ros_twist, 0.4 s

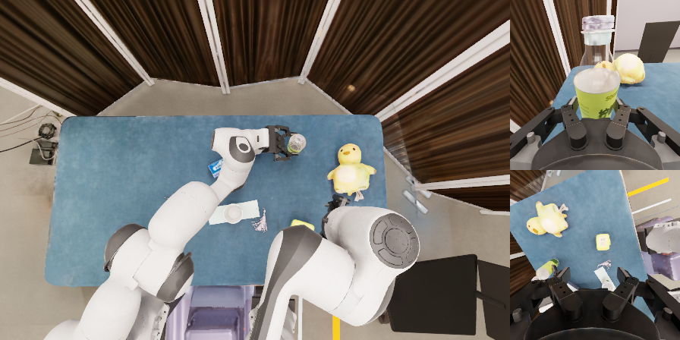R 392 -331 387, -1 0 -100, -95 30 1, 85. L 668 -294 97, 10 -92 -39, -99 -9 -5, 63. Camera 435 -140 1048, 13 0 -99, 7 -100 1

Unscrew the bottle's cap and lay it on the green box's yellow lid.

right_twist: {linear: {x: 0.018, y: 0.022, z: -0.024}, angular: {x: 0.00, y: -0.01, z: -0.06}}
right_gripper: {position: 0.085}
left_twist: {linear: {x: -0.005, y: 0.003, z: 0.030}, angular: {x: 0.00, y: 0.00, z: 0.00}}
left_gripper: {position: 0.016}
